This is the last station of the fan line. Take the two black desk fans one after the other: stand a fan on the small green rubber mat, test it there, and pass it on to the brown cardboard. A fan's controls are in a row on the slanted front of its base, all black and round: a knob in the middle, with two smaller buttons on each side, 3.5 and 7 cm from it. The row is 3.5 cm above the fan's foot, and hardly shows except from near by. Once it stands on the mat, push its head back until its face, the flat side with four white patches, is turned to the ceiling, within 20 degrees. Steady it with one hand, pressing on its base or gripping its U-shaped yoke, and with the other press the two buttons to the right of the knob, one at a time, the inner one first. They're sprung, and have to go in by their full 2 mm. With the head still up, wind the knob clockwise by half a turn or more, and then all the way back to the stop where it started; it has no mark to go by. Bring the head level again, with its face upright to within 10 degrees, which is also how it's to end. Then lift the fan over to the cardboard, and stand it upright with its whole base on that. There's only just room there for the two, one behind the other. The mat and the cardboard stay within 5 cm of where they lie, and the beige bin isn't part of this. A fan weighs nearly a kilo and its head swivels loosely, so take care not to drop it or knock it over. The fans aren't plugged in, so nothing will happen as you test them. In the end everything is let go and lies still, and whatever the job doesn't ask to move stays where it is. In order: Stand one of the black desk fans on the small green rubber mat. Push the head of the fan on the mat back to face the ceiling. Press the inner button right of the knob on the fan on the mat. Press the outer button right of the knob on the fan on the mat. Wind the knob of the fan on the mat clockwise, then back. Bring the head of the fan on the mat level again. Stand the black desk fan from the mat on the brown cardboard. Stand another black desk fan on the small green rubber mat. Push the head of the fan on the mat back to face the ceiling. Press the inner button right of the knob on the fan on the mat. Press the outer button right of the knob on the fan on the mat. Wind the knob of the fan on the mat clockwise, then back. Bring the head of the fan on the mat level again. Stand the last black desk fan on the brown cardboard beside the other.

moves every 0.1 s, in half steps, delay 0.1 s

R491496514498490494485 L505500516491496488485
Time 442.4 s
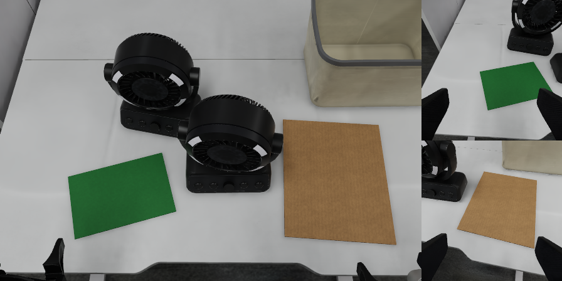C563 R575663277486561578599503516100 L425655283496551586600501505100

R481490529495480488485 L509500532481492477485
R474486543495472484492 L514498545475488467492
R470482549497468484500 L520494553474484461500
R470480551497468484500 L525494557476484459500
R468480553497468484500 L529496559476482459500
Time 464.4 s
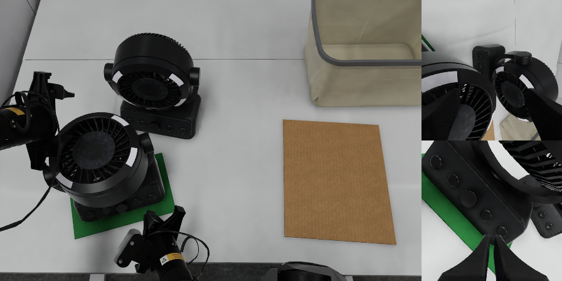C563 R465701308460547579556444561003 L431651340518578560512438577075

R490506506502506500500 L459490436491492482500
R488504507500506500500 L461498432491490478500
R490504504500506500500 L465502435493492480500
R488504505500506500500 L471516439493492480500
R488504507502506498500 L473528443495492480500
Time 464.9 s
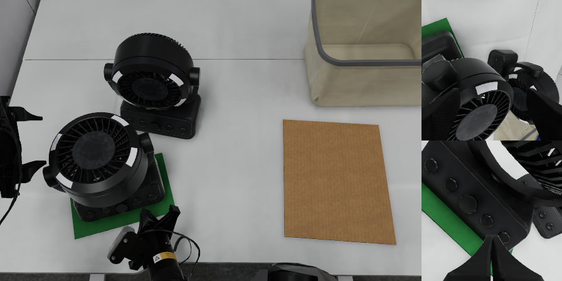C563 R463702310463546581559444558000 L420653328523580555496444583075

R488504505500506498500 L478532449495492482500
R490504504500506500500 L486532459497492482500
R492504504 L495528468499494482500
R492504502500504500500 L499524474501496484500
R492502502 L499518480501496486500
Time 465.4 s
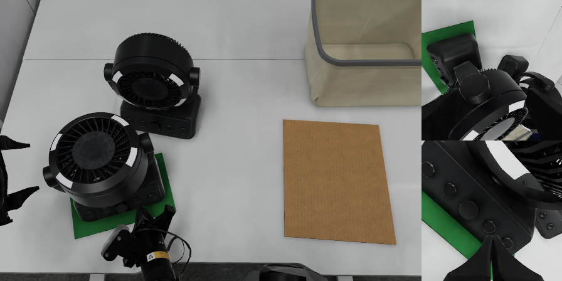C563 R460703311466545583561444556000 L415662319528580553481450585075

R494502502 L501512486502498490500
R494502502500502498500 L506510492503498488500
R494502502502504500500 L508510496503498488500
R494502502 L508510498503498486500
R496502502 L508510500501498486500
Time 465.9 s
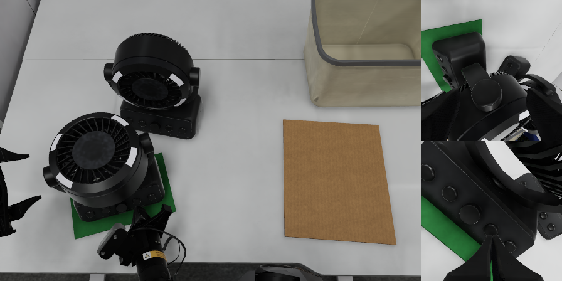C563 R459703312468545584562443554000 L414666316532577555473452583075

R494502502500502500500 L508510500501498486500
R494502502 L508508500501498486500
R496502502 L508502500504500490500
L508496502504502494500
L506494502
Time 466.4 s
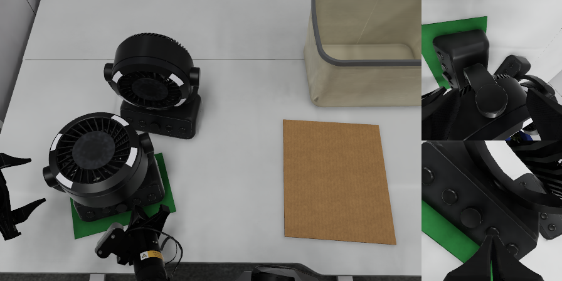C563 R458704312469544584563444553000 L414669316536575556467454583075

L506492502
L506494502
L506492502
L506494502
L502496502
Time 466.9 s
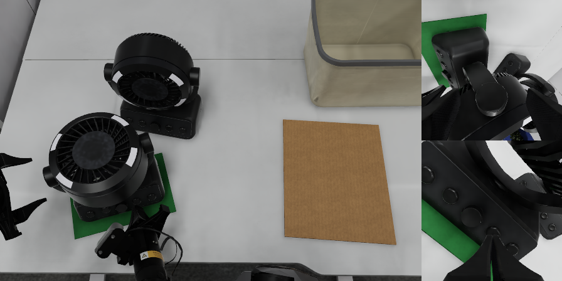C563 R458704312469544584563443553000 L415669316537574556467454582075

L500496502
hold
hold
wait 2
R498502504500502500500 L506504508498502496484
R498504508 L515510511496504490484
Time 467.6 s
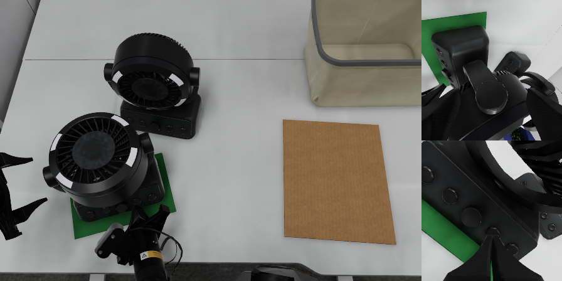C563 R458704312469545584563443553000 L415668316538574556467454583072

R498506508 L515512511496504490490
R500506510 L513512511496502492500
R501506512 L512510509
R501506512 L511512512498500496500
R500506510 L509512512
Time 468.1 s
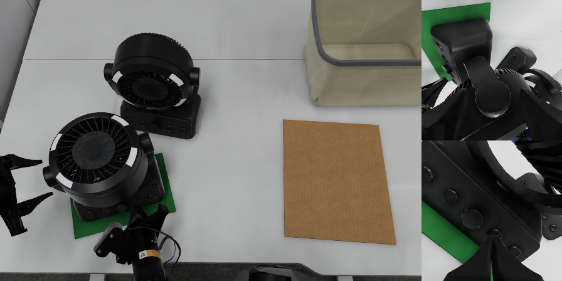C563 R457705313470545584563443553000 L418670317544573553468457585059

R500506510 L507516512498496496500
R498504510 L508516510
R498502508 L506514506
R498502506 L504512502
R498502504 L500510500
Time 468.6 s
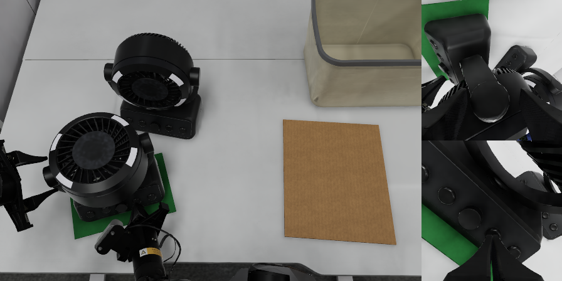C563 R458705314471545585564443552000 L420671320545572553468458585059

R498502504 L500510498
R498502504 L500510498
L500508498
L500506498
L500504500
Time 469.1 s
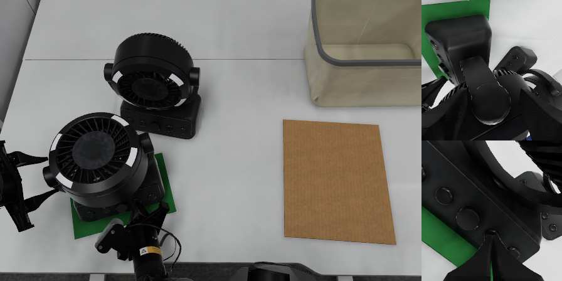C563 R458705315470544585563443552000 L420672320545572553467458585059

hold
hold
hold
hold
L502502498500502500462
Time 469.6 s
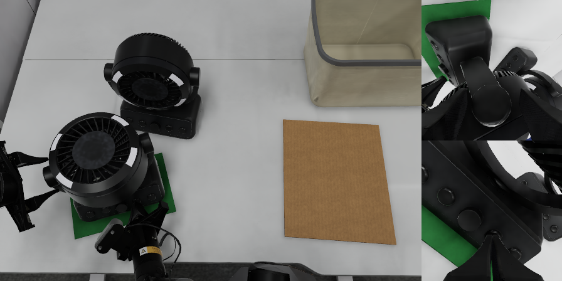C563 R457705315470544584563443553000 L420672320544572553466459585059

L504502498498502500462
R498502504 L502502500500502500476
R496504510498500498500 L502500500500500500482
R496502510 L502500500500502500482
R497500512 L502500500500502500482
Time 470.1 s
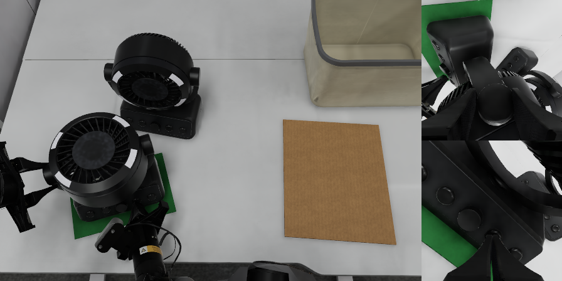C563 R457706315470545584563443553000 L420673319545572553466459585039

R496502510
R494504510
R495506516
R497504514
R497504512
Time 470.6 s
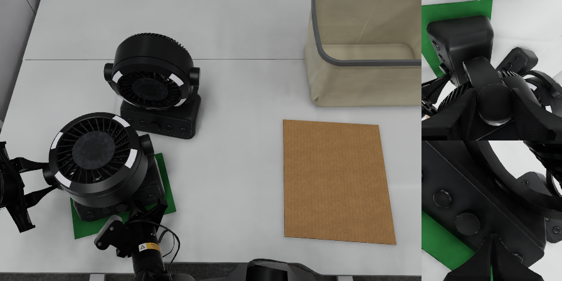C563 R457706316470545584563443553000 L420673319545572553466459585039

R499504512
R499504512
R499504512
R499504514
R499504512
R499504512
R499504512
R499504512
R499504512
R499504512
R499504512
R497508516
R495510522
R495510522
R495508522
R497508522
R497508522
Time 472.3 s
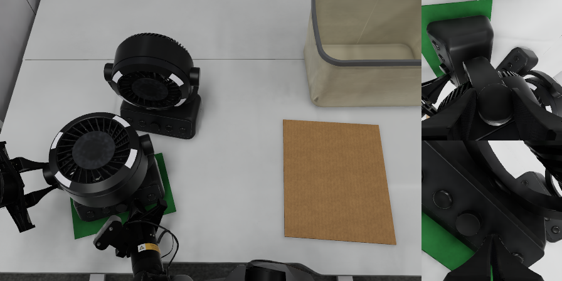C563 R456706316471545585564443552000 L420673319545572553466459585039

R497508522
R497508522
R497508522
R497508522
R497508522
R497508522
R497508522
R497508522
R497508522
R497508522
R502498500
R507488478
R529490487
R548492494
R556494503
R548492508
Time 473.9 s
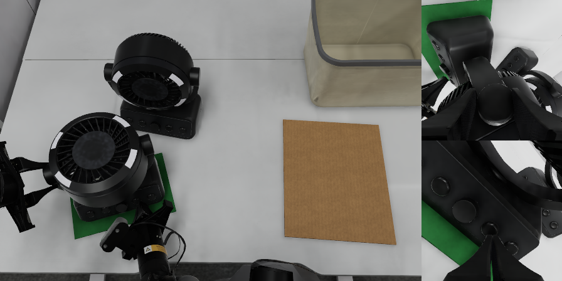C563 R461707315471546584562442553000 L420673319545572553466459585039

R530488507
R512490505
R500494508
R498496508
R498496508
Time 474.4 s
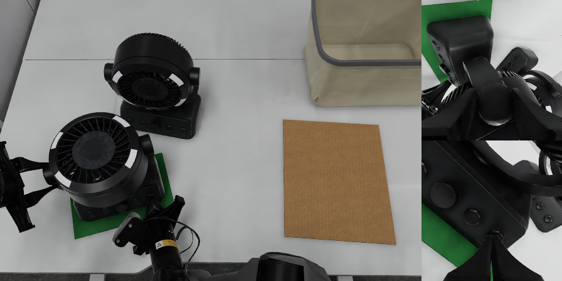C563 R466707318471546584562443553000 L420673319545572553466459585039

R496498508
R496498510
R495500514
R493502518
R493504522
R491506524
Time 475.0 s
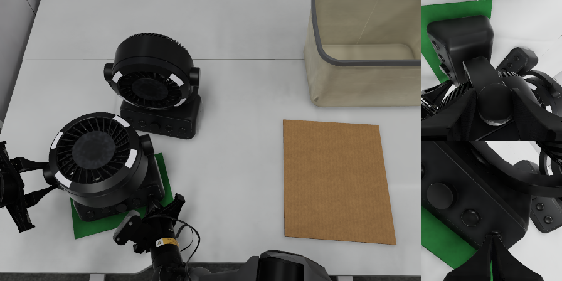C563 R466707319470546584562443553000 L420673319545572553466459585039

R491504524
R491504524
R493504524
R495504524
R495504524
R495504522
R495504524
R495504524
R495504524
R495504522
R495504522
R495504524
R495504524
R500490496502498498540
R503478470502496494540
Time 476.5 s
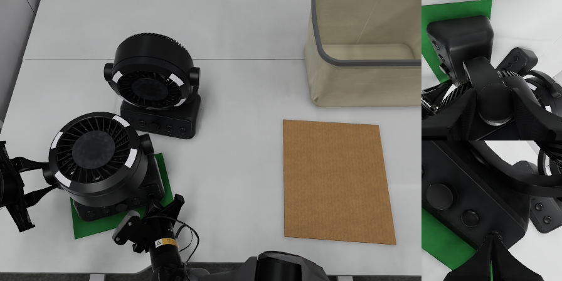C563 R465707318470546584562443553005 L420673320545572553466459585039

R507476474504498494532
R481476473508498490511
R455480472507496488500
R449484474505494488500
R451490474505494488500
